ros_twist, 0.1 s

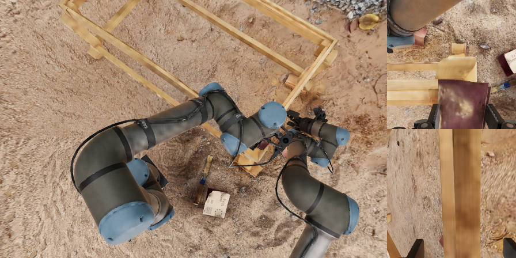R 741 84 154, -10 76 -64, 18 -62 -77, 88. L 442 69 490, 8 -5 -100, -98 -18 -7, 56. Camera 69 14 1554, 19 22 -96, 76 -65 0

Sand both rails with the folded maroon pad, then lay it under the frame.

right_twist: {linear: {x: -0.023, y: 0.127, z: -0.111}, angular: {x: 0.00, y: 0.00, z: 0.00}}
right_gripper: {position: 0.088}
left_twist: {linear: {x: 0.000, y: 0.000, z: 0.000}, angular: {x: 0.00, y: 0.00, z: 0.00}}
left_gripper: {position: 0.015}
